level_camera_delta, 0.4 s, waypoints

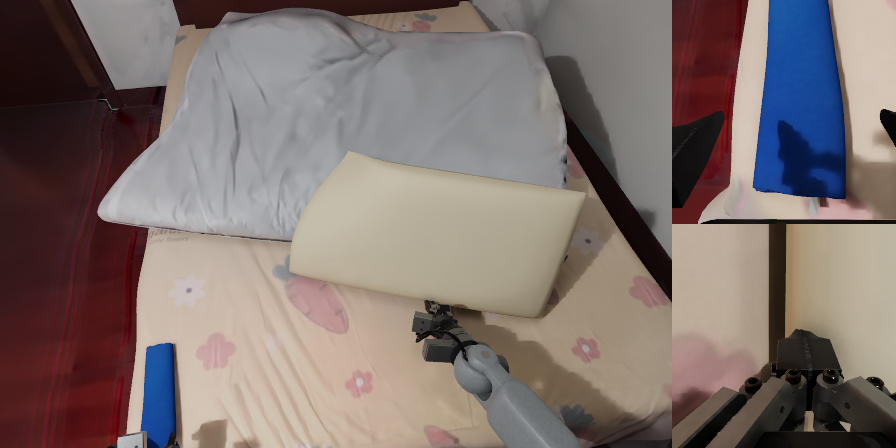R 257 1055 493, -15 57 81, 11 -80 59, 0. L -398 1007 146, -23 74 63, 97 12 22, 98. Camera 1102, 1 81 58, 100 -1 0

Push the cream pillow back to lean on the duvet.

R503496505501501500500 L500500500500500500501
